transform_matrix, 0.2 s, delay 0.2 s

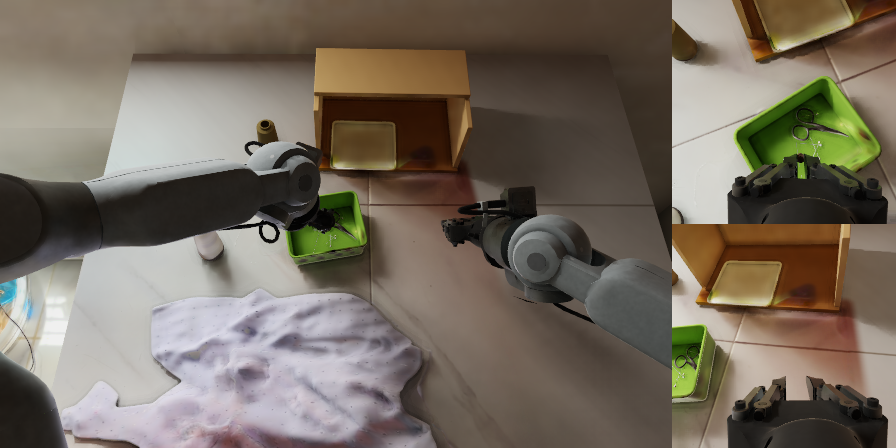R 548 -216 97, 55 21 -81, 18 -98 -13, 25. L 554 28 79, 28 -12 -95, -38 -93 0, 10. Camera 127 -9 936, 45 0 -89, 0 -100 0
right matrix: 0.819 0.177 0.546 0.548 0.073 -0.975 0.208 -0.216 0.570 -0.130 -0.811 0.097; gripper: 0.025
left matrix: 0.884 -0.379 0.276 0.554 -0.361 -0.926 -0.115 0.028 0.299 0.003 -0.954 0.079; gripper: 0.010

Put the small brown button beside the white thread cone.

right matrix: 0.819 0.178 0.546 0.548 0.073 -0.975 0.208 -0.216 0.569 -0.130 -0.812 0.097; gripper: 0.026
left matrix: 0.881 -0.380 0.281 0.556 -0.361 -0.925 -0.118 0.028 0.305 0.003 -0.952 0.085; gripper: 0.000
